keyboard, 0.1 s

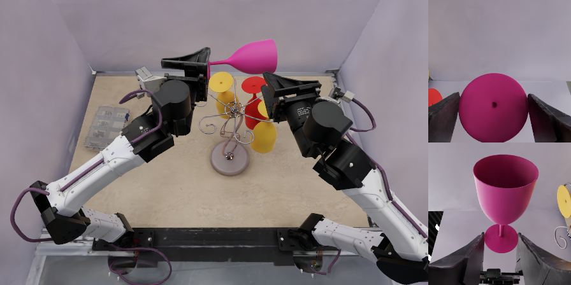R 128 484 436, -21 1 98, 2 100 0, 40. L -27 487 498, 9 1 100, 2 -100 1, 75. Camera 968, 0 87 49, 100 0 0

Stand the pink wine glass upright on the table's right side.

R> a5 r5 w2 e2 j1 L> x14
